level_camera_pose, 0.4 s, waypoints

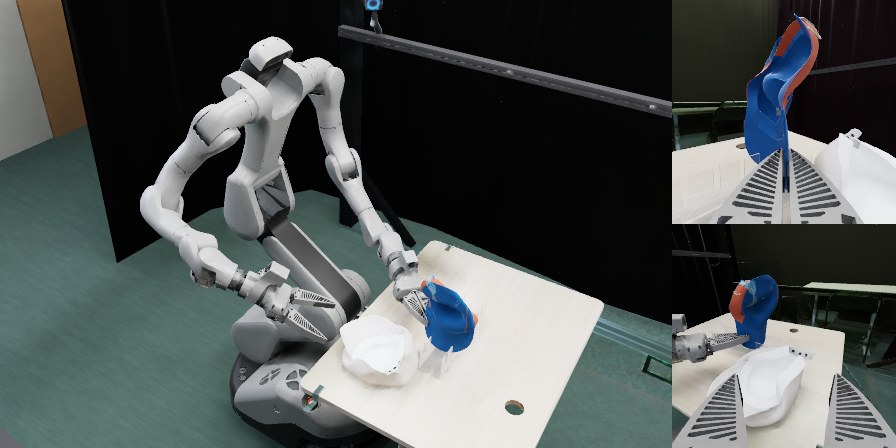R -23 1141 1222, 89 42 -15, -17 0 -99, 119. L 254 1222 1313, 26 5 -97, -97 -4 -26, 5. Base. Camera 1321, 0 56 83, 100 0 0
R494785555589542485483500401119 L563806578526505403403496474005 B500500500

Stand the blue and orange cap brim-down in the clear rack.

R494785555589543485483500401119 L564808578525506403403496475000 B499500500
